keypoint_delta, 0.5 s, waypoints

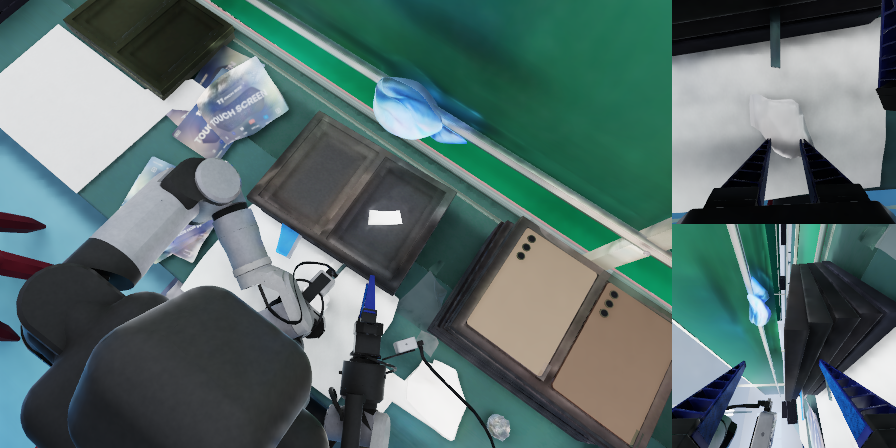R 72 921 146, 18 0 98, -1 100 0, 103. L -66 1028 97, 18 96 21, 76 0 -65, 42. Camera 1068, 0 96 29, 100 0 0

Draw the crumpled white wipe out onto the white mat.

R501509500500499501502499501 L500509497468501528532501473
